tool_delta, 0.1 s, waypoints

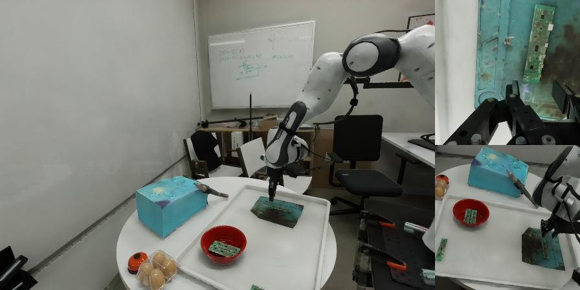R 238 524 902, -5 100 5, -39 3 -92, 45. Camera 590, -1 27 96, 100 5 0

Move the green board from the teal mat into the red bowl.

R527507496497506508499
